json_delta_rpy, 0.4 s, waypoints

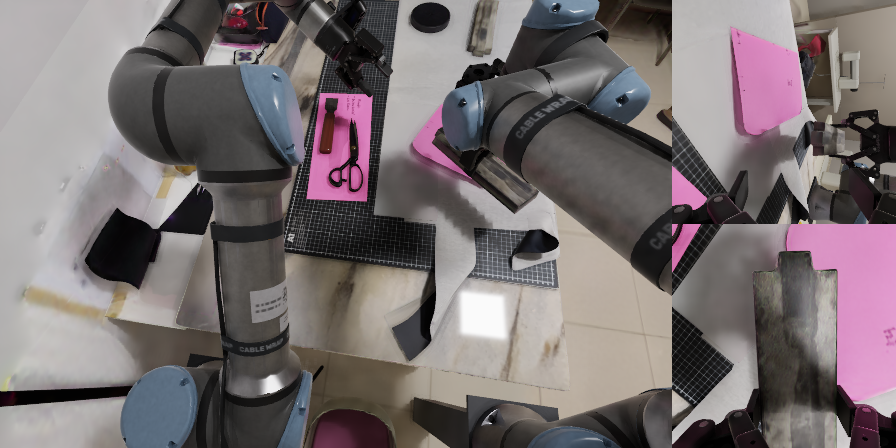R 512 -194 137, -8 2 -100, 69 -72 -7, 65. L 685 23 162, -43 -77 -47, -23 -41 88, 87. Camera 77 6 742, 40 11 -91, 14 -99 -6

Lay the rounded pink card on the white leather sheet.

{"right": {"position": {"x": 124.1, "y": -21.8, "z": -60.0}, "rotation": {"roll": 3.1, "pitch": 0.4, "yaw": 18.0}, "grip": 0.29}, "left": {"position": {"x": -0.3, "y": 0.2, "z": 0.6}, "rotation": {"roll": 0.1, "pitch": 0.2, "yaw": -0.1}, "grip": 1.00}}
